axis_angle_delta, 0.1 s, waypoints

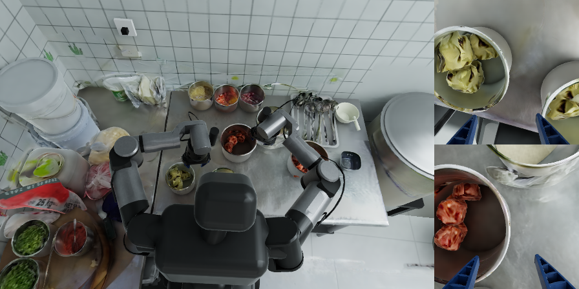R 498 -194 208, 25 7 -97, -32 -94 -15, 55. L 349 106 207, -1 15 -99, 23 -96 -15, 55. Camera -102 -18 1311, 46 2 -89, 5 -100 0

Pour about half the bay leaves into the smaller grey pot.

done
